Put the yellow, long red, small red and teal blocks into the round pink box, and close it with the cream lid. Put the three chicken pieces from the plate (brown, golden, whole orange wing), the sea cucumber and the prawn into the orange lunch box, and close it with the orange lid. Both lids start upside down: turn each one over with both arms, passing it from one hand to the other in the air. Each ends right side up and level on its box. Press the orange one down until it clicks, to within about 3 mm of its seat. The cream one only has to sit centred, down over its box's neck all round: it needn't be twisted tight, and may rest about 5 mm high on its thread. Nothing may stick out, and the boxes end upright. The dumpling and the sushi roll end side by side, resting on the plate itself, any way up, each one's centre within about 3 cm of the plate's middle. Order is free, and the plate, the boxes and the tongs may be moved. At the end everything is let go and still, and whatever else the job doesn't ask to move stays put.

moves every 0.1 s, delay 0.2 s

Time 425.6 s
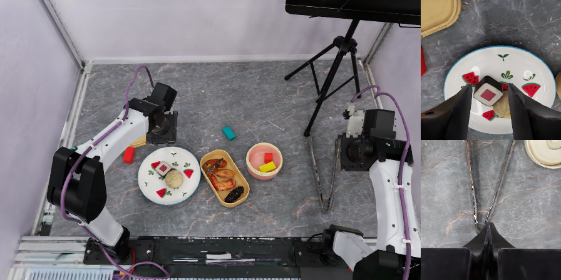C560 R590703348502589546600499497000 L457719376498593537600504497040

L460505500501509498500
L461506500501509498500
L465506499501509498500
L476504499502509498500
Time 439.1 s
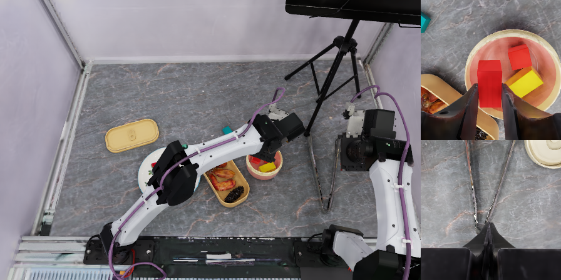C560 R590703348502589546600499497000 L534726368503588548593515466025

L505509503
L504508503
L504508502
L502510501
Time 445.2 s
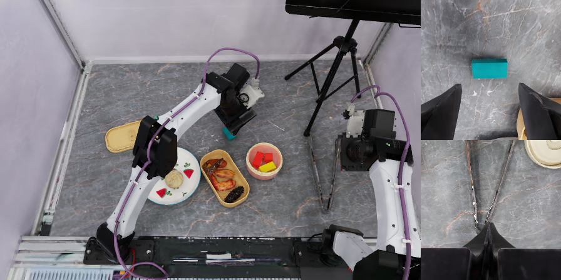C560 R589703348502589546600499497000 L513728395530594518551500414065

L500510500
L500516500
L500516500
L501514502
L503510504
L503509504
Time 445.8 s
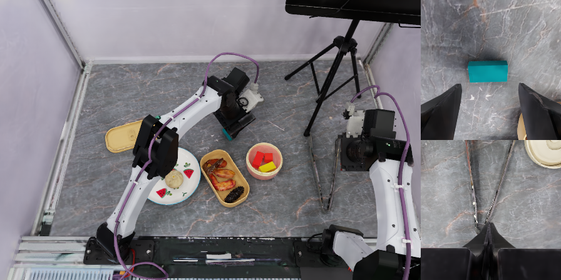C560 R589703348502589546600499497000 L512733394529594516551499414065

L503508504
L502506503
L502506503
L502506502
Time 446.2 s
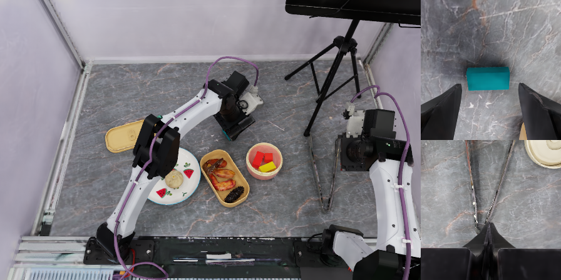C560 R589703348502589546600499497000 L513736395529594517551499414065

L501507502
L502504502
L502502502
L501499502
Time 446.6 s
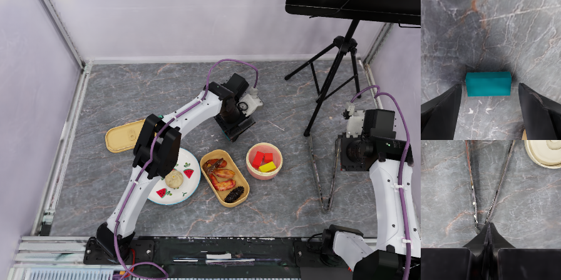C560 R589703348502589546600499497000 L513739395529594517551500414065

L501499502
hold
hold
hold
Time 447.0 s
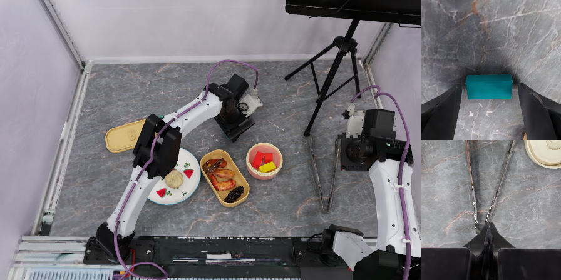C560 R589703348502589546600499497000 L513739395530594517551500414065

hold
L500499500501500501460
L500499500501500501460
L500499501501500501460
L499499501501499501460
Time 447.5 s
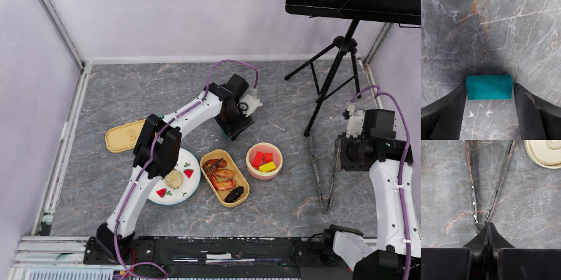C560 R589703348502589546600499497000 L513739395530594517551500414051

L499499501501499501460
L499499501501499501460
L501486499
L502473498
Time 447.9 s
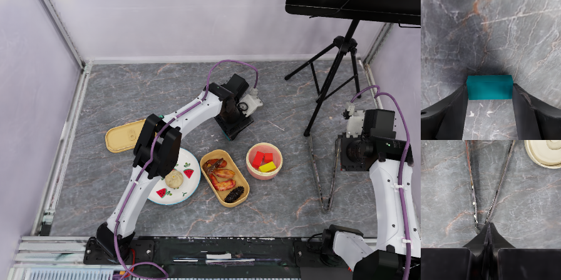C560 R589703348502589546600499497000 L513739395529594518551500414048

L505460493
L509450490
L515451479499500500490
L520455469
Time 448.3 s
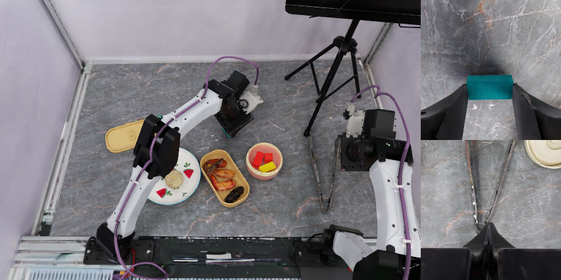C560 R589703348502589546600499497000 L513734396529594519551502414048

L524464462
L525472457497500501490
L525479457497499501490
L525479459
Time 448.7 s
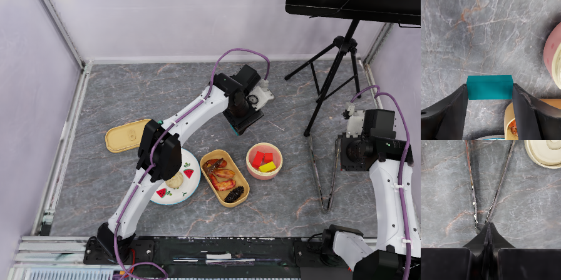C560 R589703348502589546600499497000 L520724390530593519549502413048

L527475462
L528473464500497498490
L520476474501497498490
L517482476500497498490
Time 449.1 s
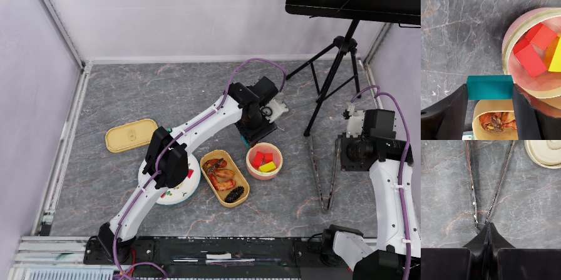C560 R589703348502589546600499497000 L529722378528595516548501412048

L512490478499497500490
L513490478499497500490
L511490482
L510497485
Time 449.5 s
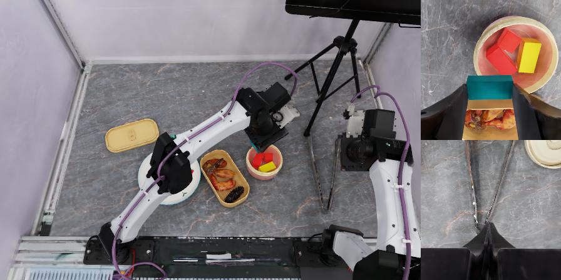C560 R589703348502589546600499497000 L535718371530594517548500412048

L505504489
L502508493
L503509494
L505505495
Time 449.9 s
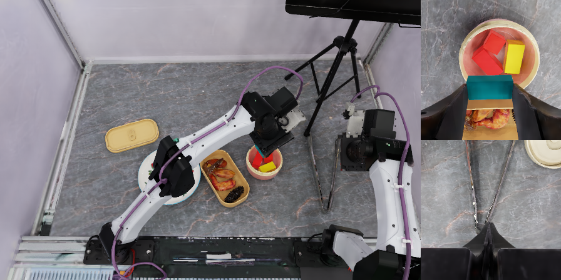C560 R589703348502589546600499497000 L537718367530594516548500412049

L508502495
L508502494
L508499495501499497490
L507494496502499497490
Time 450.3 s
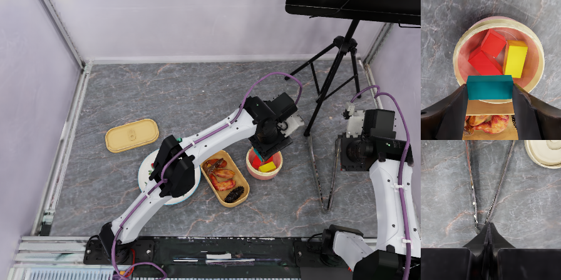C560 R589703348502589546600499497000 L537723366528595515549500413049

L506490498502499497490
L505489498502499497490
L504488497501499497490
L504489497501499497490
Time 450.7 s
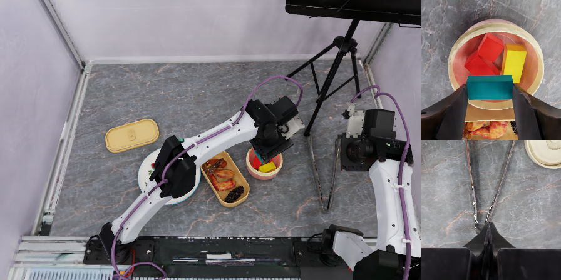C560 R589703348502589546600499497000 L538725366528595515549500413049

L503489497
L503489497
L502488497
L502487499
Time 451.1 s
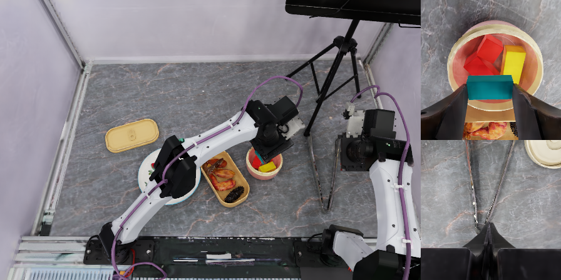C560 R589703348502589546600499497000 L538725366528595515549500413049

L501488500
L501491501
L500497501
L500502501
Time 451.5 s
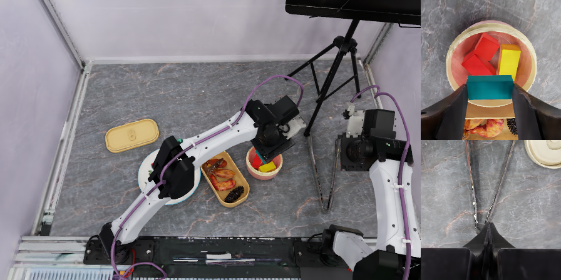C560 R589703348502589546600499497000 L539722365530594517550500413049

L500504500
L500504500
L500504500
L500504500
L500503501
L500503500
L500503500
L500503500
L500510501
L501516501
L501520501
L500523501500501502490
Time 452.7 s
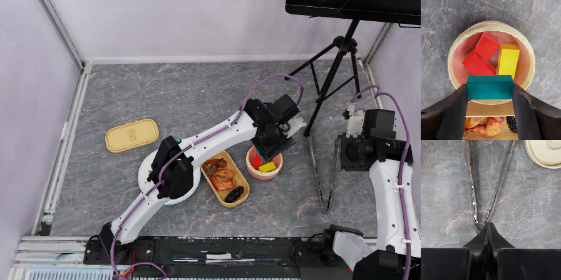C560 R589703348502589546600499497000 L539721365531594517550500413049

L500519501
L501516502
L501518501
L499520500
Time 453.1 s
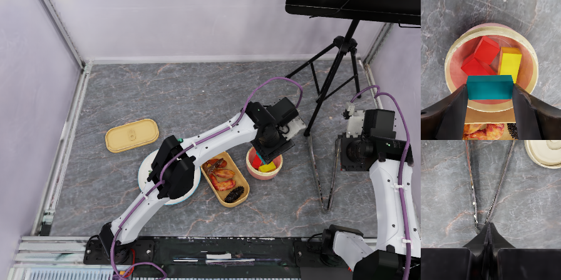C560 R589703348502589546600499497000 L539725365531594517550500413049

L499521500
L499519500
L499514501
L499512500
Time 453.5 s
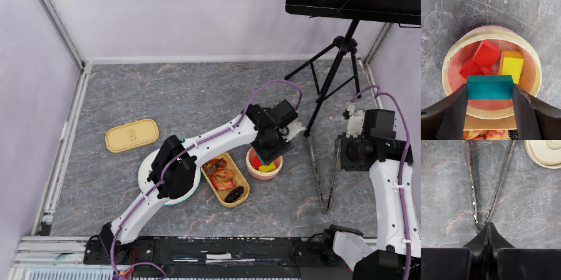C560 R589703348502589546600499497000 L540727365530594517550500413049

L498512500
L498511500
L498510499
L498509499
